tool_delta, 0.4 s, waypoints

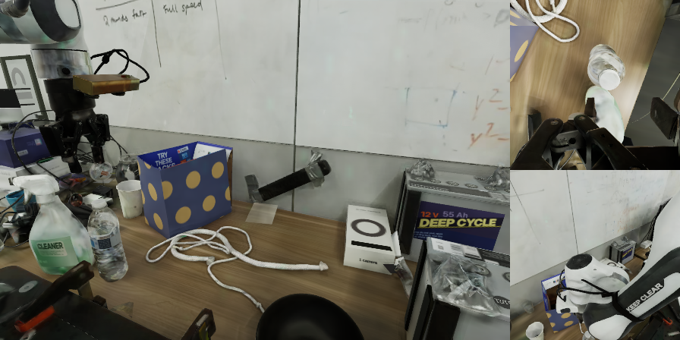R -353 179 529, 0 100 0, -19 -1 -98, 55. Camera 468, -1 35 94, 100 2 0

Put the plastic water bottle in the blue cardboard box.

R502495591500500501501
